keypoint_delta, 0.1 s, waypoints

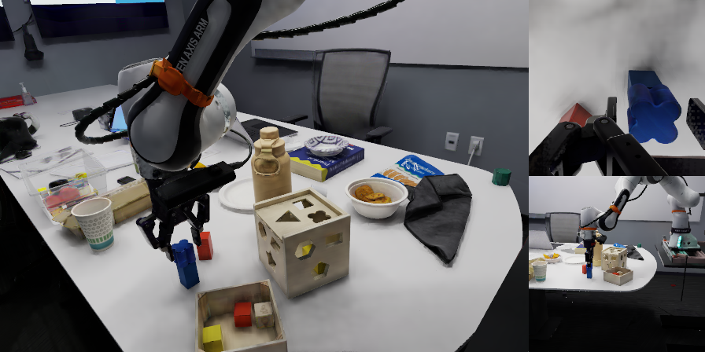R -187 390 533, 1 100 0, -72 1 -69, 57. Camera 481, -3 42 91, 100 8 0

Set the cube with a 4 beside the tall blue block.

R498495501496500498502500505
